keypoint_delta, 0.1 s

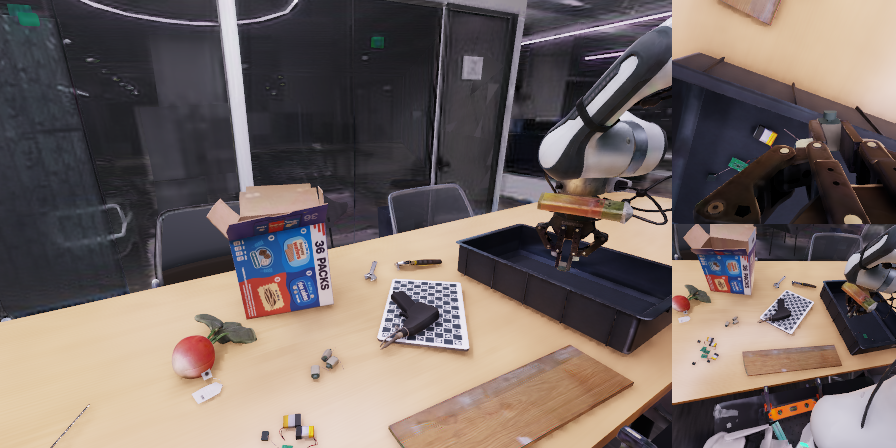R 515 341 682, 1 100 2, -76 0 65, 18. Camera 506, -1 32 95, 100 2 0

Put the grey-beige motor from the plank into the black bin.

R541521547482499504511499483
